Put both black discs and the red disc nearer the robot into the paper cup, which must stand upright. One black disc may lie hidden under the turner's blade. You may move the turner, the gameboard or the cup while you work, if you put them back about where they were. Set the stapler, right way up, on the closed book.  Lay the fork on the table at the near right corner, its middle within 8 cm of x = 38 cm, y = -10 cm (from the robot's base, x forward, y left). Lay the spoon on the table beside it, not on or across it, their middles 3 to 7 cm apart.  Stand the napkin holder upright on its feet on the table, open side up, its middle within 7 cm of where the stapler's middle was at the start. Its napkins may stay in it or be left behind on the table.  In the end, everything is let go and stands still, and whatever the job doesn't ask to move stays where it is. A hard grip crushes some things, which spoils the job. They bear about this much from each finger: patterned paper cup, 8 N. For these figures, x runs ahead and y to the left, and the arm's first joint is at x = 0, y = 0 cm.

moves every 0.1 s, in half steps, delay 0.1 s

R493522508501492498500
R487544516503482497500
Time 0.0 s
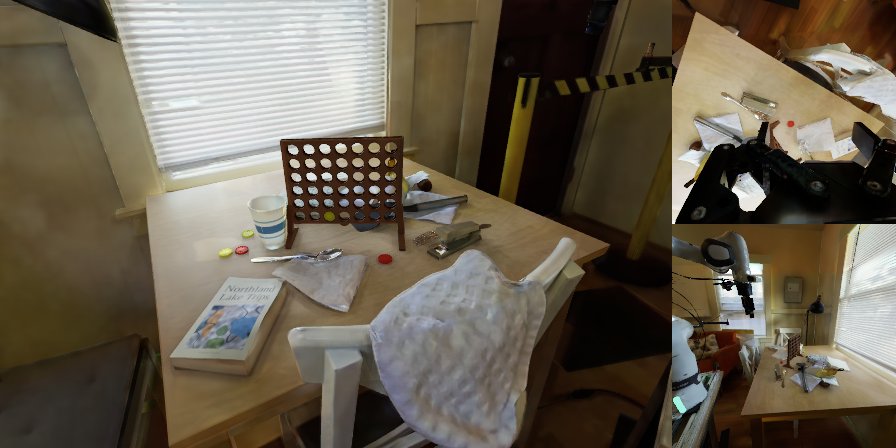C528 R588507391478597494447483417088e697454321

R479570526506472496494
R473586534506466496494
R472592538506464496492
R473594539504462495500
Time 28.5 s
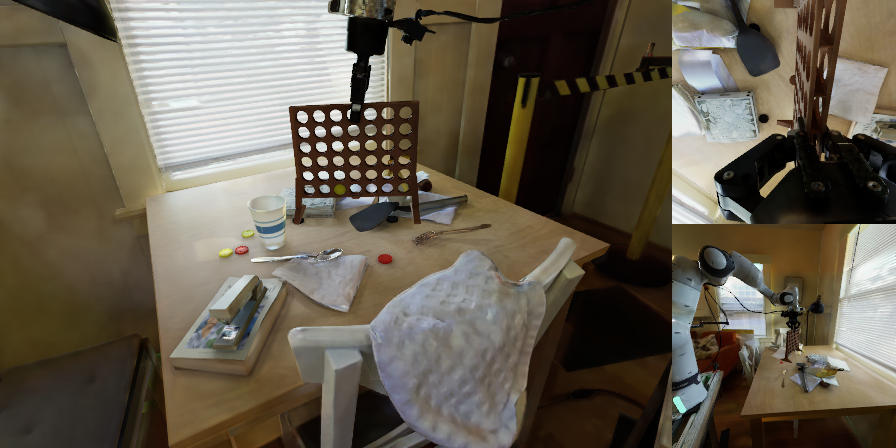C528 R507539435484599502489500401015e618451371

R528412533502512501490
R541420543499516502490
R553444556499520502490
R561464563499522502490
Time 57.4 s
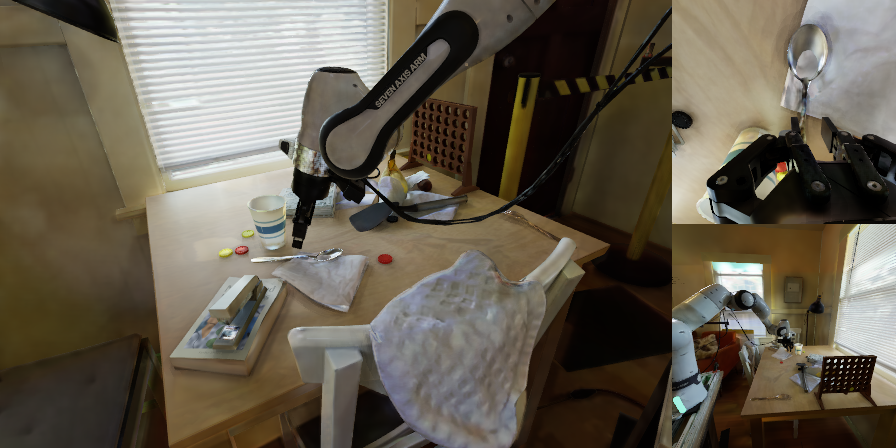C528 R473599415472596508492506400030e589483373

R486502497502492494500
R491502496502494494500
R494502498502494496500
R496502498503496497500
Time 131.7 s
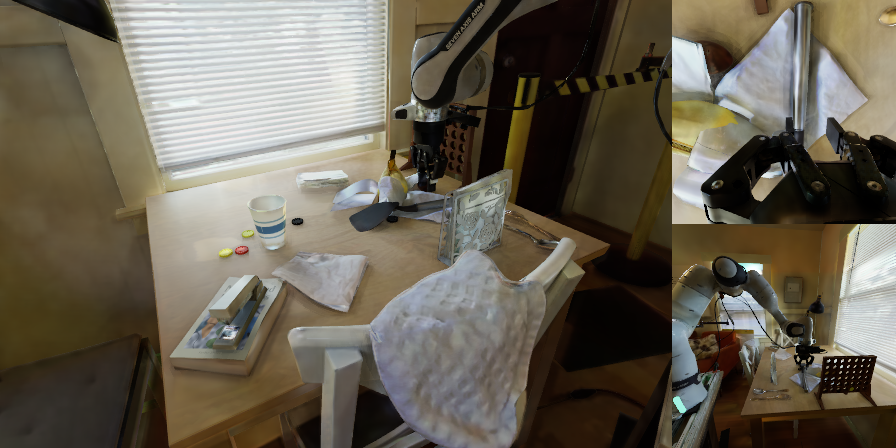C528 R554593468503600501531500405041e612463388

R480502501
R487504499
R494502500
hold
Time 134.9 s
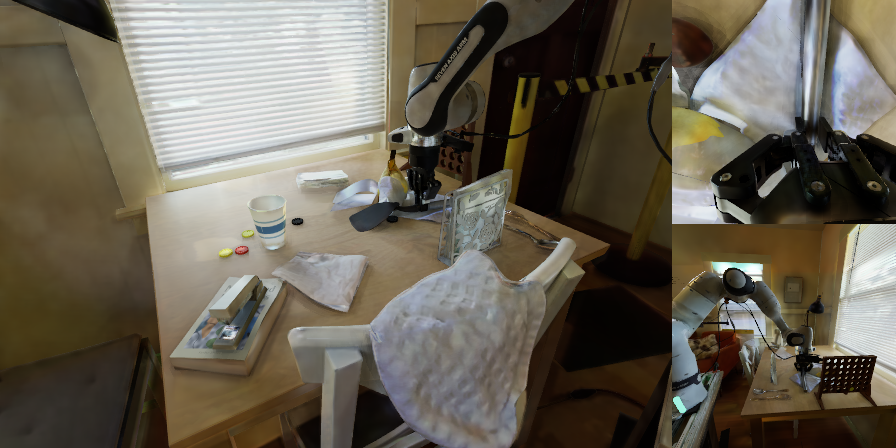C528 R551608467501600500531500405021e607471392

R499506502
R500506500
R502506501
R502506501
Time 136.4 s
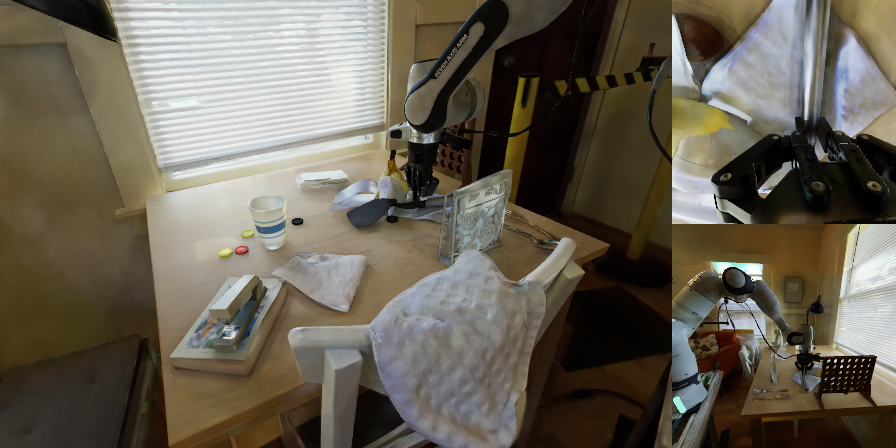C528 R549605469499600502531502405021e607470392

R515460489
R516462487495500496490
R516464487495500496490
R515466491
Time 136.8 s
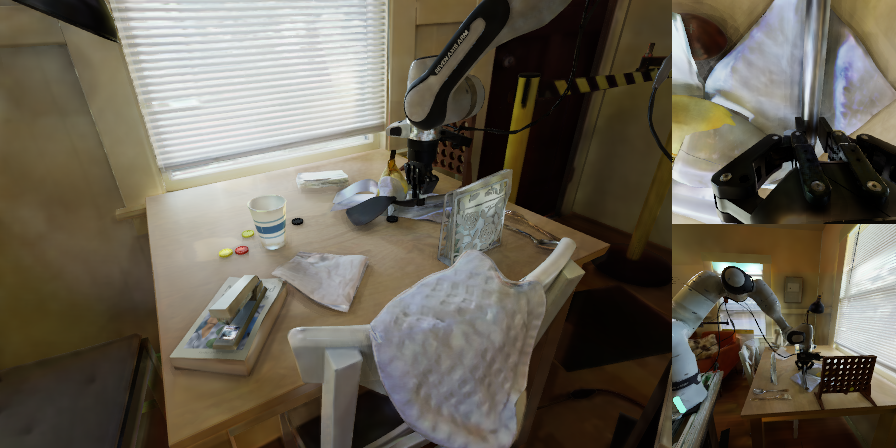C528 R549604469499600501531501405021e608469391

R511472494
R511486494
R509498493
R507506494
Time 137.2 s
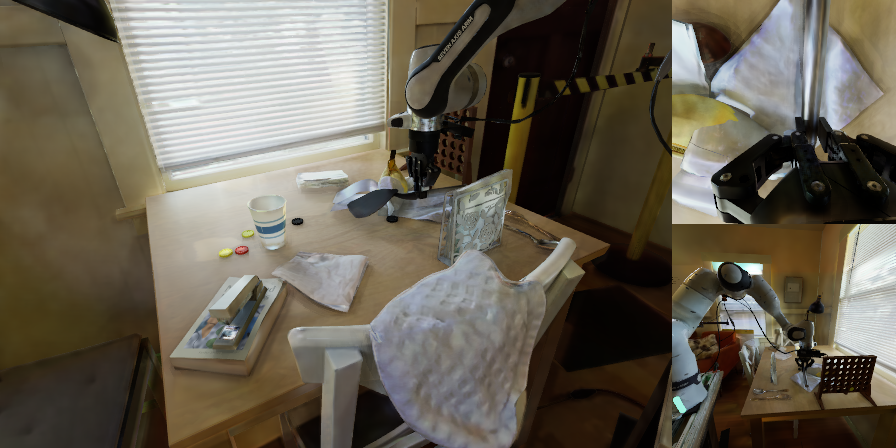C528 R550599468500600500531500405021e610467390

R502508496
R498506499
R497502503
R496502505
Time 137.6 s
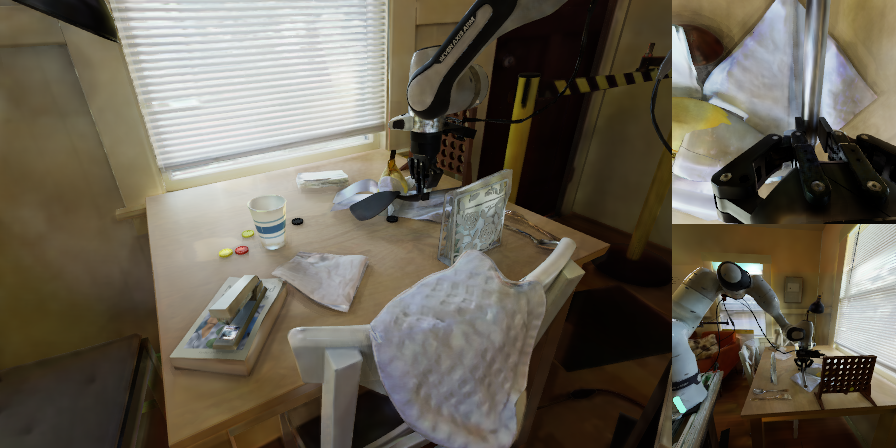C528 R551600467501600499532499405021e610467390

R497502507
R497502507
R496502505
R497502503
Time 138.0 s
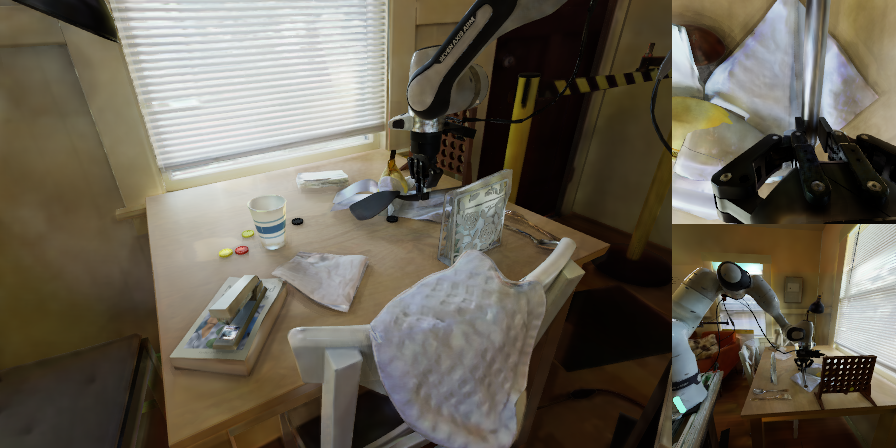C528 R551600467500600500532500405021e610467390

R497502501
R497504501
R497504501
R498504478500488500490
R501506455500476500490
R501506429500462500490
R503502408499454502490
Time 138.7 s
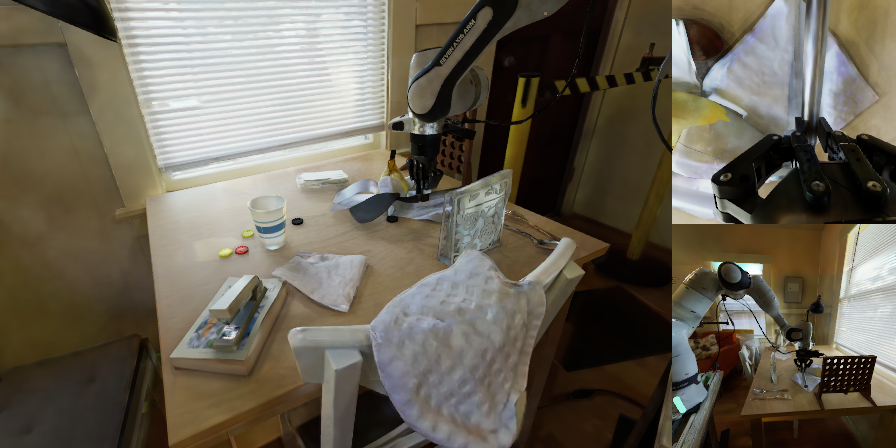C528 R551601465501600501536500407021e609466389

R507494399497450501490
R510486401497450501490
R512482423497460503490
R513488436498466504490
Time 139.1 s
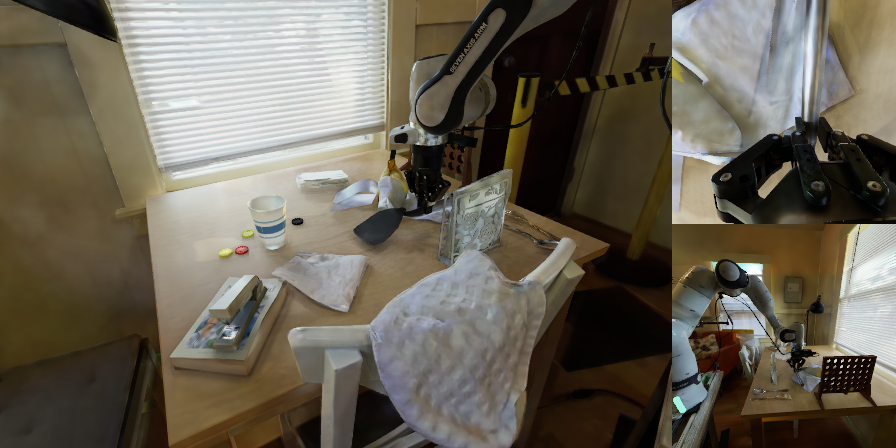C528 R550603453502600501555500417021e610463385

R514496450498470504490
R514502456499474502490
R509500467497480501490
R505504478497486501490
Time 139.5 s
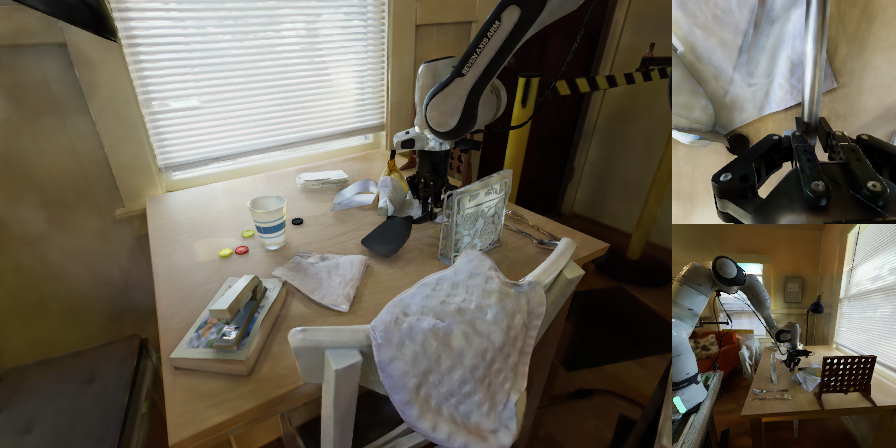C528 R551604446501600501565500424021e612461383

R503504488498490504490
R502506494498492504490
R502510494499494502490
R500512496497494501490
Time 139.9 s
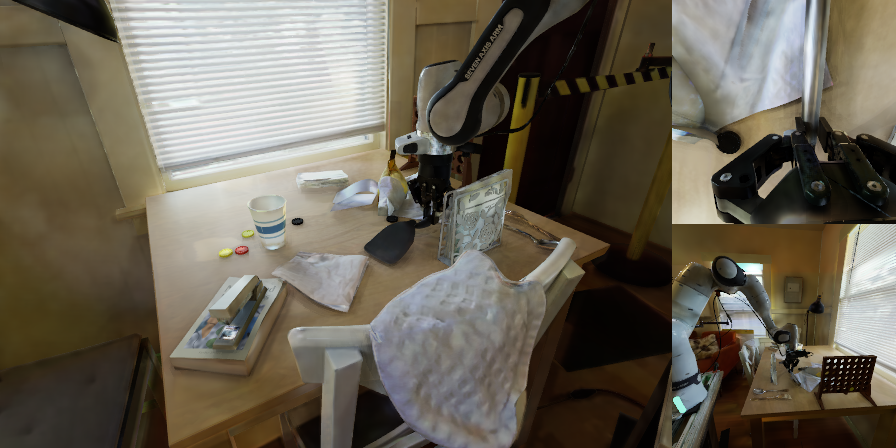C528 R552606444501600501567500426021e611461383

R499516497
R496518498
R496516500
R496510500
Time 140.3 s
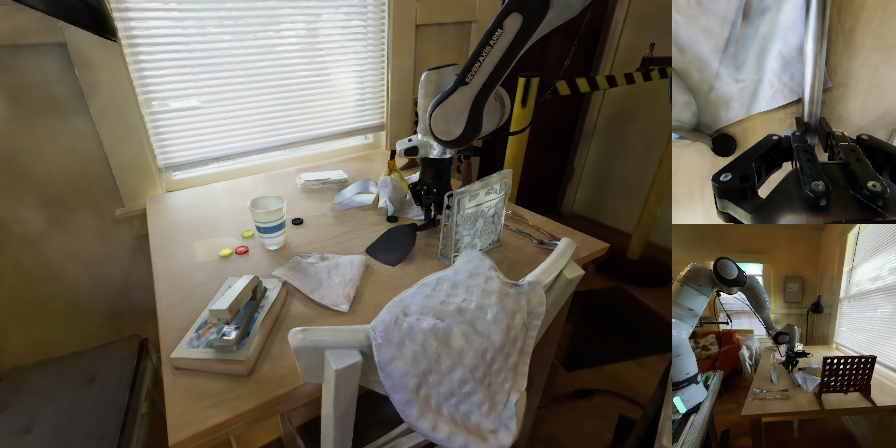C528 R553607444502600501567500426021e611461383

R496506500497496503519
R496506500497496503519
R496506500497496503519
R496506500497496503512
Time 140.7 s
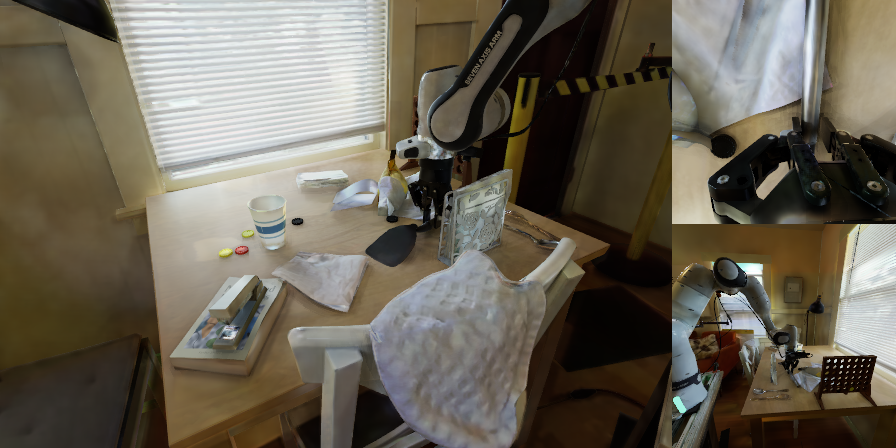C528 R552608444501600502567500426031e611461384

R496504500
R497504501
R496502500
R496500500
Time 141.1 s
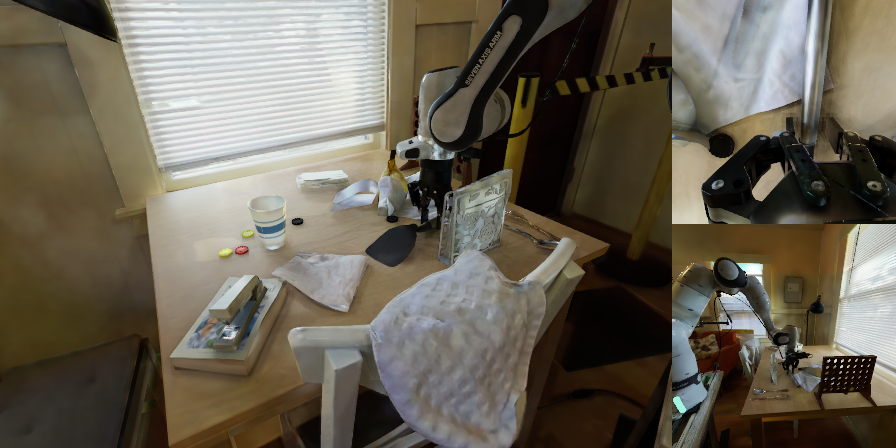C528 R553608444501600501569500427040e611462384

R496500500
R495500502
R497500503
hold
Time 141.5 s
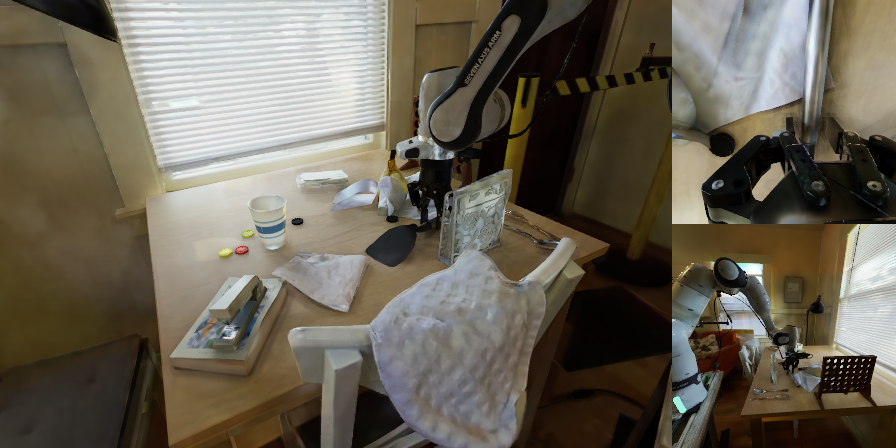C528 R552608444500600500569500427040e611462385

hold
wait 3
R500480500
R500460500
R491440505
